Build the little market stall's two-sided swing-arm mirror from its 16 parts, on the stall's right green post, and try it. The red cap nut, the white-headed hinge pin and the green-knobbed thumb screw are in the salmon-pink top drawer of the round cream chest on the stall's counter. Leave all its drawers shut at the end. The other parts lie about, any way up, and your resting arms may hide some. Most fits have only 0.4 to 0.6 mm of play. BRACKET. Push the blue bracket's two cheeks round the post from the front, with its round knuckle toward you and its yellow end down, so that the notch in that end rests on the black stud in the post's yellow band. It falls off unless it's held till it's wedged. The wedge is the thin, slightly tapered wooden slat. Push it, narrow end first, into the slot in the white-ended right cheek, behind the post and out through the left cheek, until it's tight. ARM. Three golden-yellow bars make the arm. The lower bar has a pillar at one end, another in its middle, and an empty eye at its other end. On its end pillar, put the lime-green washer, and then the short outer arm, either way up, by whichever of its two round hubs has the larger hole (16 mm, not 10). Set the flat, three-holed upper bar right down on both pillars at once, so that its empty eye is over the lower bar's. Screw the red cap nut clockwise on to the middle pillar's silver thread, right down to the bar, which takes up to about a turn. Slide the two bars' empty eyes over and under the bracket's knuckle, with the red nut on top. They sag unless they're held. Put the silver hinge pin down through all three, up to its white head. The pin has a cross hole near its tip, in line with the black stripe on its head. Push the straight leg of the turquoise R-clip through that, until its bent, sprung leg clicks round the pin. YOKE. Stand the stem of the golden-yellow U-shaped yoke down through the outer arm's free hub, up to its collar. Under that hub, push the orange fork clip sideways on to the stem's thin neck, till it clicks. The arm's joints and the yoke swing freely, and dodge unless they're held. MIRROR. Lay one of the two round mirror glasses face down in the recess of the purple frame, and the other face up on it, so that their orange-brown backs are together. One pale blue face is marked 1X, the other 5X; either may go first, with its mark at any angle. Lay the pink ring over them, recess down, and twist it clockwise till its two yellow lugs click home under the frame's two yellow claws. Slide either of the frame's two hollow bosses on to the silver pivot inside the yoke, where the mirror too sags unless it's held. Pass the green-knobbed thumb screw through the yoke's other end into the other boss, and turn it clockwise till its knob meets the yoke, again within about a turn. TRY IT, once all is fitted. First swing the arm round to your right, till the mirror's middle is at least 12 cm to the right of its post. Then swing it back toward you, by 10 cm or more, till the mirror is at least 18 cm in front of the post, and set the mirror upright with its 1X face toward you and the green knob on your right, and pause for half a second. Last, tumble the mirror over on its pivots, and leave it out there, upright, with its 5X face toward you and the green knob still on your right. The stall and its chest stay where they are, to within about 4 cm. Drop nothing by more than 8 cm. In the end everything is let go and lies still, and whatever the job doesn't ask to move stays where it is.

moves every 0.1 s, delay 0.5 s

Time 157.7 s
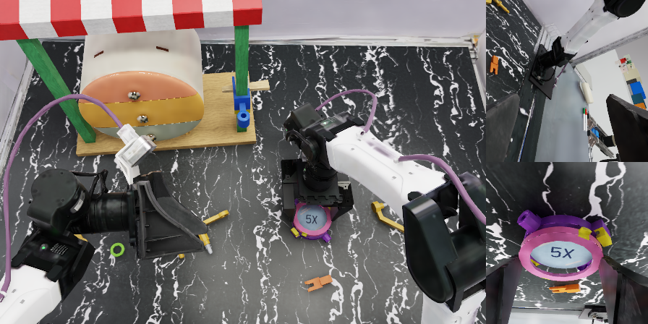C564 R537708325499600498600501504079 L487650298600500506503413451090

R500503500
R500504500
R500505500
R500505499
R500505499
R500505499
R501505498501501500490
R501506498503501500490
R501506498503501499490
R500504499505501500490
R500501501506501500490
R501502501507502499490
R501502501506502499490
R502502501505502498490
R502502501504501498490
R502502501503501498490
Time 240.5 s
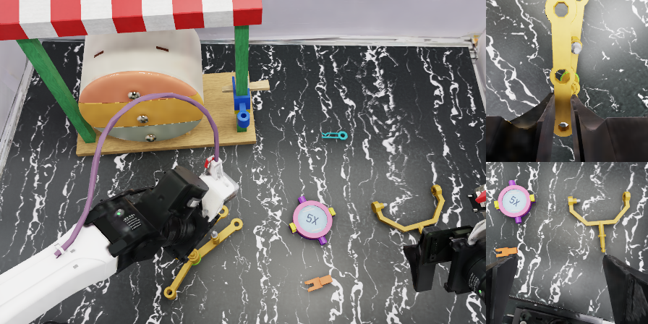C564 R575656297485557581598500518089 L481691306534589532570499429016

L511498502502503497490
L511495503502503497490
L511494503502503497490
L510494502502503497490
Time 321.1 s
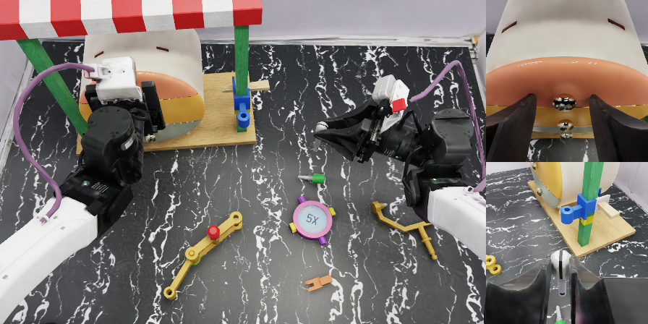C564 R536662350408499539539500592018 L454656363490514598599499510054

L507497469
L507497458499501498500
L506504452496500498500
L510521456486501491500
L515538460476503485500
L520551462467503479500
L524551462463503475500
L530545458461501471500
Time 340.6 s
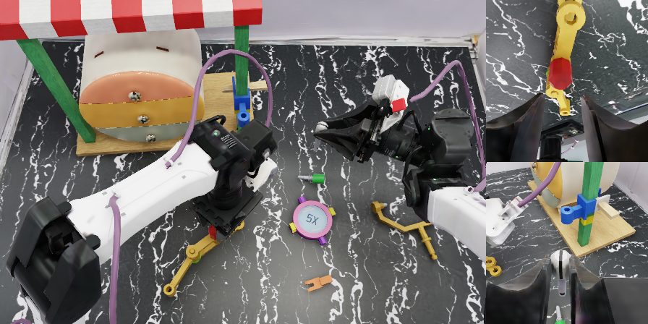C564 R536662350408499539539500592018 L488690310505600502577498436038

L501496507524508480500
L502495507524507480500
L503494508522507482500
L504493509520506484500
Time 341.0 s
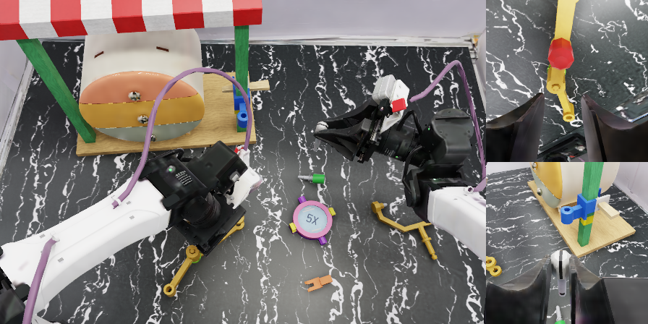C564 R536662350408499539539500592018 L484691306521596516573496432038

L504493509519506485500
L503494507519506485500
L501495505518505486500
L503493506515504489500
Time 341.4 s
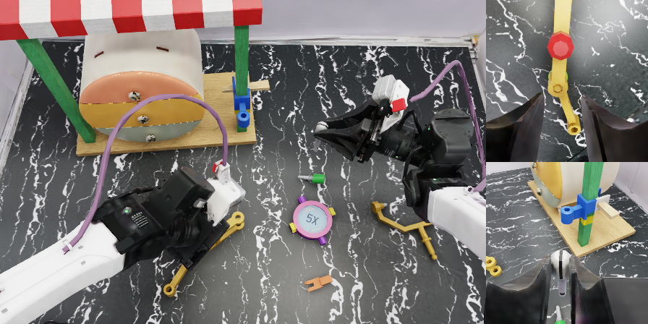C564 R536662350408499539539500592018 L481692304537588530569495428038

L506491508512503493500
L506492509509503495500
L504495507507502497500
L503496506506502498500
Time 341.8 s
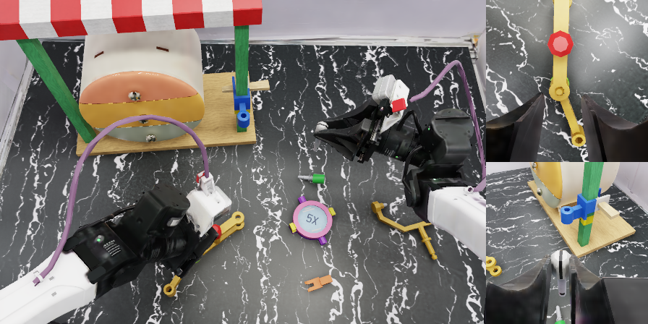C564 R536662350408499539539500592018 L480693303549579538566496425038

L502497505506501498500
L501497505505501498500
L501498503504501499500
L500497503503500499500
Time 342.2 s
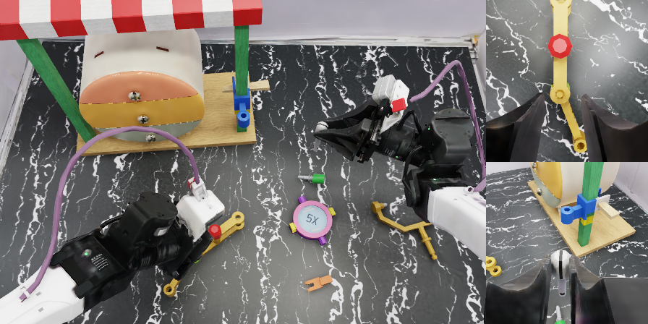C564 R536662350408499539539500592018 L481691304553574541564496424038

L500499502
hold
hold
hold
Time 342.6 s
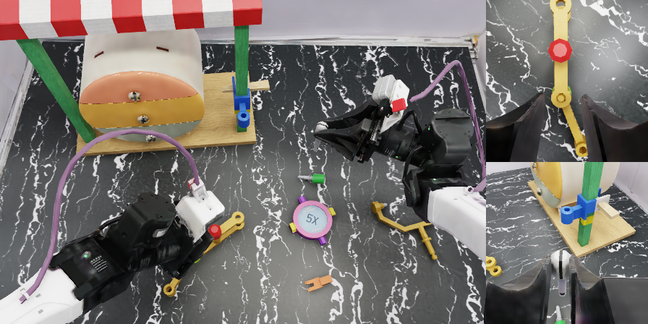C564 R536662350408499539539500592018 L482691305555572543563498422038

hold
hold
L501504501
L502508502
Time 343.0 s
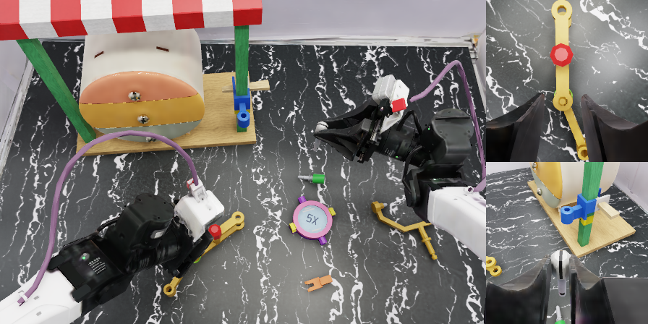C564 R536662350408499539539500592018 L482690305556570544563499422038

L504512503
L506515504
L506514504
L507512504
L507510505
L507511505
L507511505
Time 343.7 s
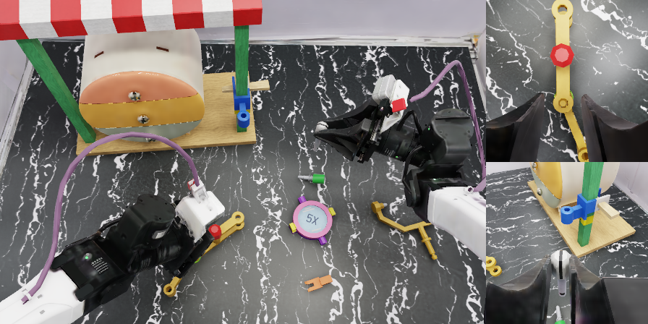C564 R536662350408499539539500592018 L482693306555571544563499422038

L507510503
L507509503500500500500
L507508503
L506509503
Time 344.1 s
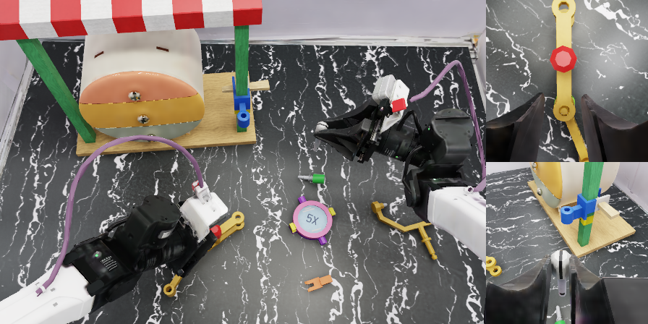C564 R536662350408499539539500592018 L483697307555571544563499422038

L506510502
L505507500
L505504500
L505501499
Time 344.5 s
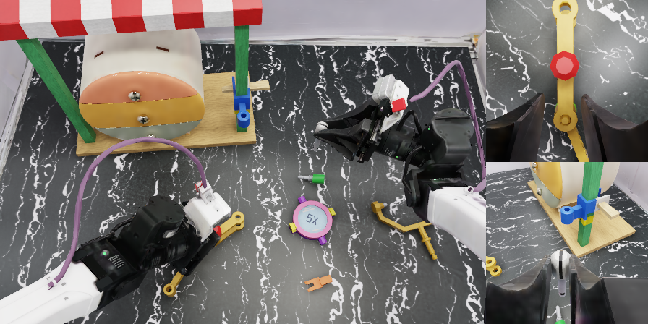C564 R536662350408499539539500592018 L484700308555571544563500423038

L504501499
L504502498
L504502498
L504502498
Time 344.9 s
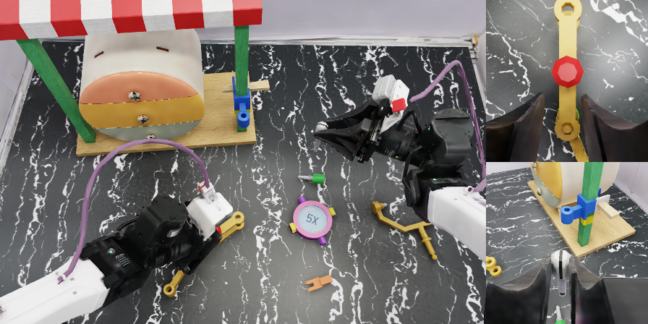C564 R536662350408499539539500592018 L484702309554571545564500423038

L503501498
hold
hold
hold
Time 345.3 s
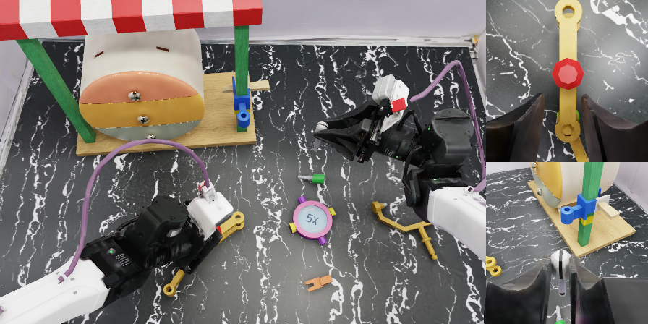C564 R536662350408499539539500592018 L485702309554571545564500423038

hold
L500499501500500500462
L500499501500500500462
L500499501500500500476
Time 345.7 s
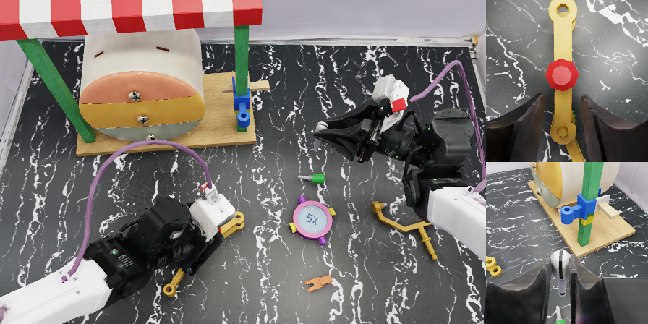C564 R536662350408499539539500592018 L485702308555571544564499423038

L500499501500500500486
L500499501500500500486
L500499501500500500486
hold
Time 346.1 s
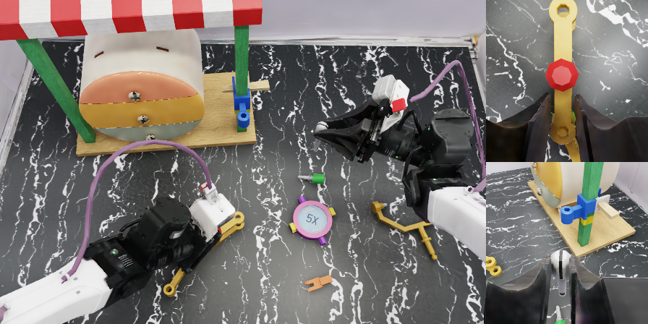C564 R536662350408499539539500592018 L485702308555571544564499423016

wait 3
R489504505499497500490 L500490500
R478507510499493500490 L500481500
R470510516499490500490 L498469506499500501490
R465514518499489500490 L497458512
R467513515500489500490 L497453525500498500490
R470511514501490501490 L495453533500498501490
R477506510502492501490 L495464528
R477506510502491501490 L494472527497500503490
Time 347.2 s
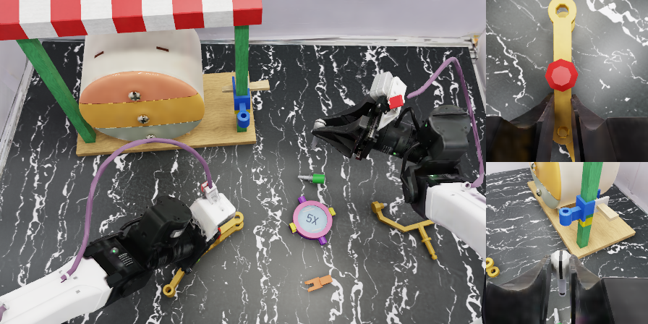C564 R532663353407500536536501593018 L485701308553574542564499423016

R475506510501491501490 L492476525495501504490
R476505510501492501490 L494476523495501504490
R483505505500494501490 L494471527497500503490
R491503499499496500490 L494469527497500503490
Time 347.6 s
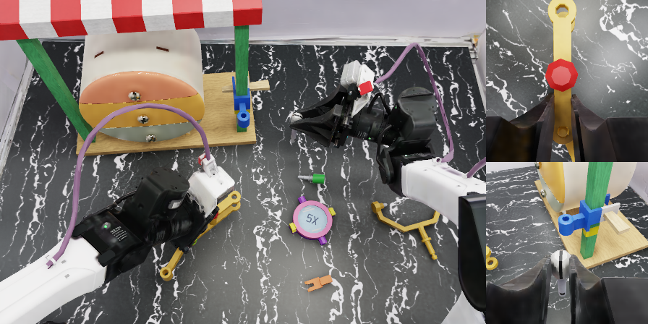C564 R524668359404500527527502596018 L484688318550574546568500427016

R495501498 L494473523496500502490
R496500499 L494475521497500502490
R496500500 L494479516497501502490
R496500500 L495479514496501502490
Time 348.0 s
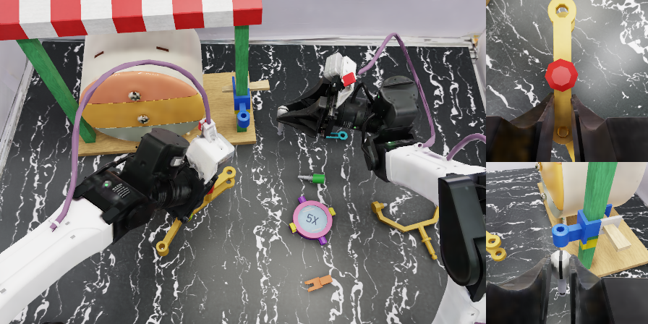C564 R518670363402499521521501598018 L482683327544579543570500428016

R497500500 L495478517497501501490
R497503499 L496482511
R498504498 L498487508
R499504499 L500490505499502500490
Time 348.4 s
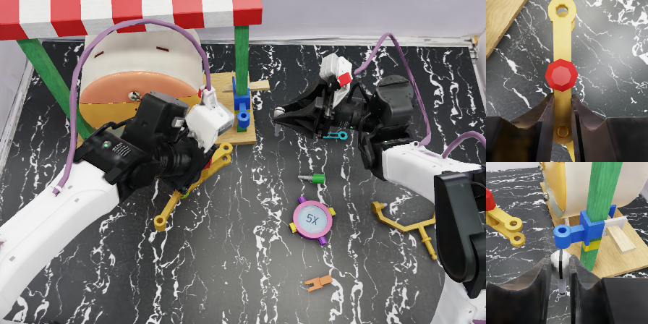C564 R518670362402499520520501598018 L481677334540581542572500430016

R500502500 L503489508
L504488512500501499490
L506488510
L507489508
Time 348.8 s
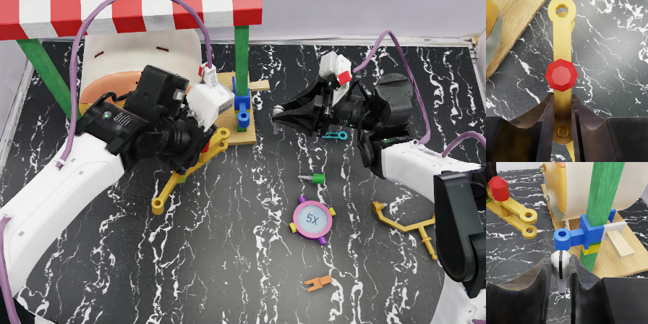C564 R517669362402499519519500598018 L480673340537584540573501431016

L507491506
L507491504
L507490505
L507490506
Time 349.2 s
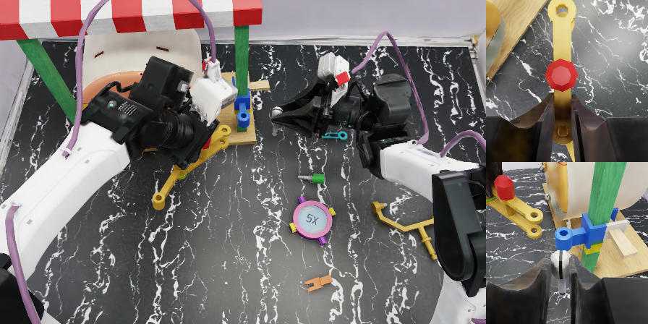C564 R517670362402499518518501598018 L481672343537585538572500431016

L507489506502501498490
L507490504502501498490
L505490502
L505489500502501498490
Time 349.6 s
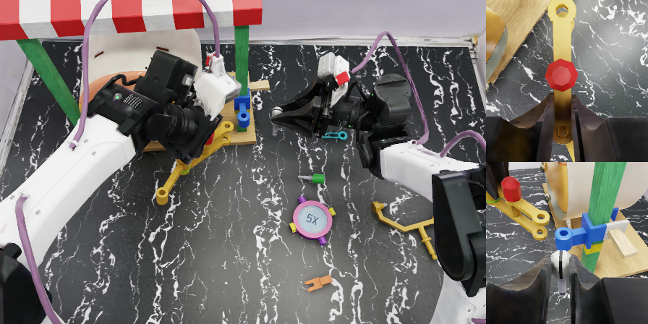C564 R517670362402499518518501598018 L482673344536585538572500431016

L505489500502501498490
L505489500502501498490
L505489500502501498490
L504490500502501498490
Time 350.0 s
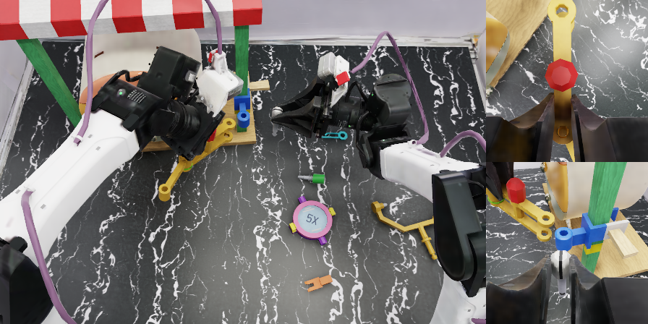C564 R517670362402499518518501598018 L483673346536585538572500431016

L503493499
L501496499
L501496499
L501496499
L501496499
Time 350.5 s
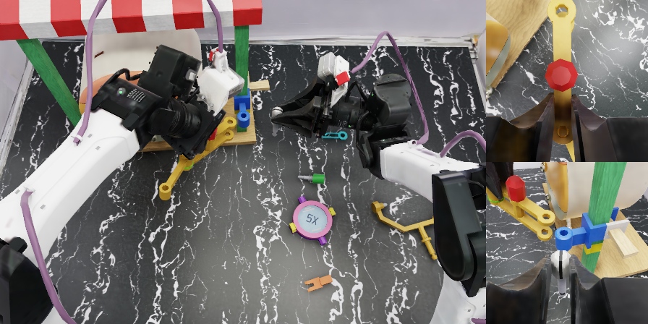C564 R517670362402499518518501598018 L484671346537585539572500431016

L501497499
L501497499
L500497499
L500497500
L500497500
L500497500
L500497500
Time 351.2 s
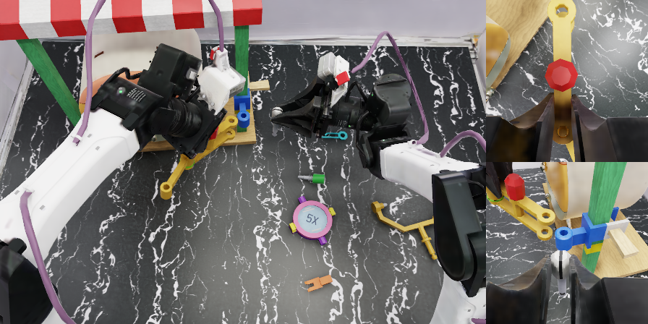C564 R517670362402499518518501598018 L484671346537584538572500430016

L500497500
L500498500
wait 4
L502501502500501500490
L503502505500502499490
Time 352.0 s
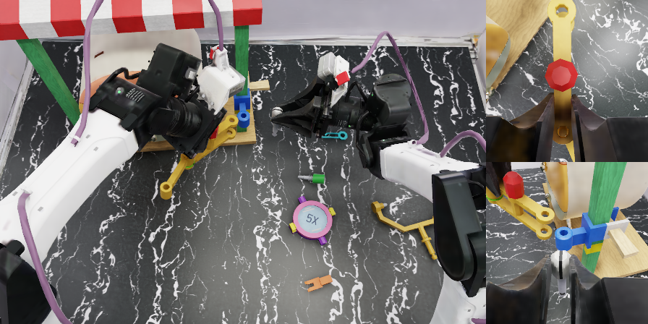C564 R517670362402499518518501598018 L484670346538584539572500430016

L505502506
L507504508
L506508507
L505513506
L503519505497501502490
L502522504497500502490
L501522505498500501490
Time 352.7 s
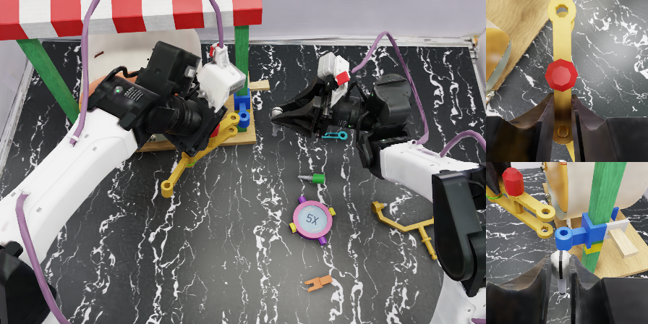C564 R517670362402499518518501598018 L485668346540583540571499430016

L500523506499500499490
L500524505500500498490
L499525503501500498490
L499520503502500497490
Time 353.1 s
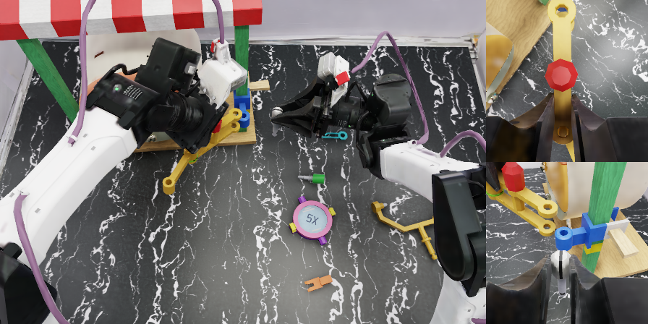C564 R517670362402499518518501598018 L486667347541582540571500430016

L499513503504500496490
L499508504506500495490
L498508505506499495490
L498510506506499495490
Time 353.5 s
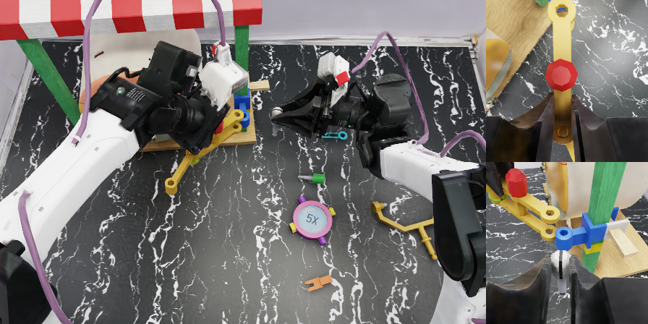C564 R517670362402499518518501598018 L486670347542582540571499429016

L498512507505499495490
L498513508505499495490
L499512510505499495490
L499510511506498495490
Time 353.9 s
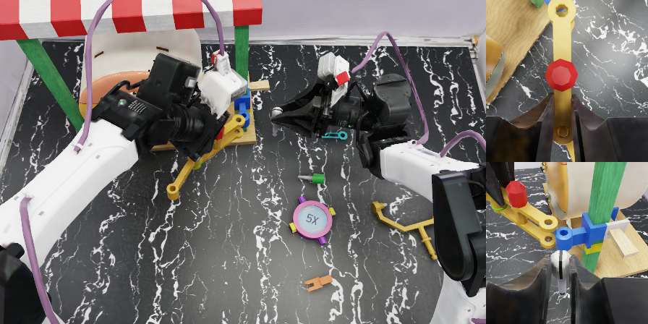C564 R517670362402499518518501598018 L487672346545579543570499428016

L500509513507498494490
L501506513506498495490
L503504513505499497490
L503503511503499498490
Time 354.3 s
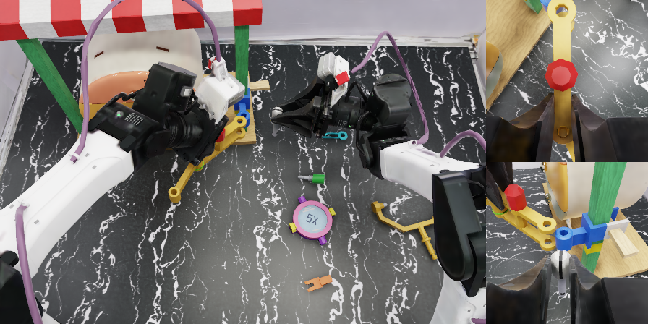C564 R517670362402499518518501598018 L487674346548576544569498428016

L504502514503499498490
L506502516503499498490
L506502516504499498490
L505501516504499498490
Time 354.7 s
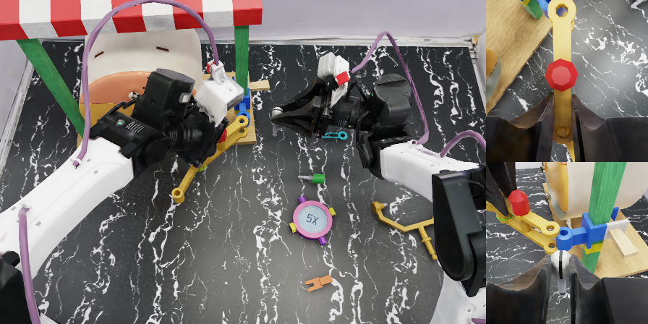C564 R517670362402499518518501598018 L488676347550573547570498428016

L504502516504499498490
L504502516504499498490
L504502516504499498490
L504502516504499498490
L503501514503499498490
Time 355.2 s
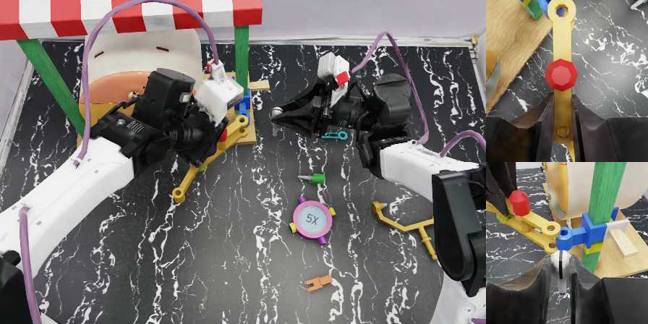C564 R517670362402499518518501598018 L488676347550573547570498429016

L503500510
L501499505
L499499502
hold
hold
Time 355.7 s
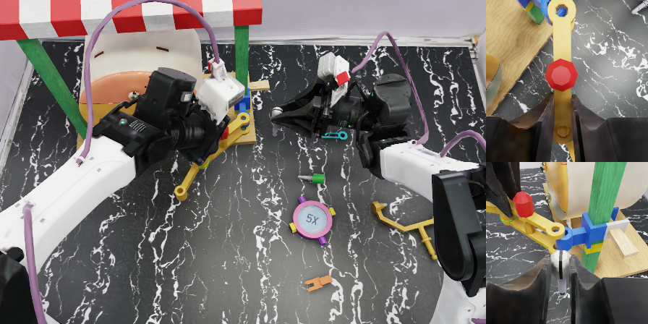C564 R517670362402499518518501598018 L490676350551571548570499429016

hold
hold
L498499501
L497500501
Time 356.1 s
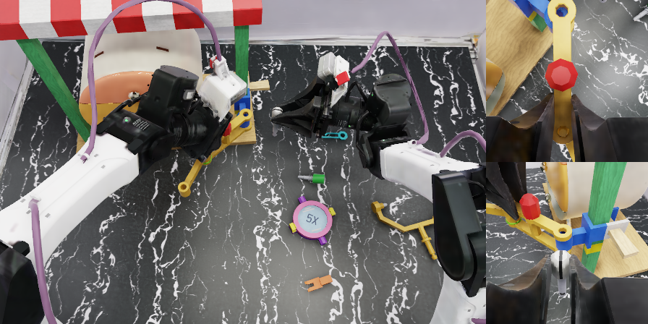C564 R517670362402499518518501598018 L490676351551571549570499429016

L496500502
L495500502
L495500502
L496500502
L497500501
L498500501
hold
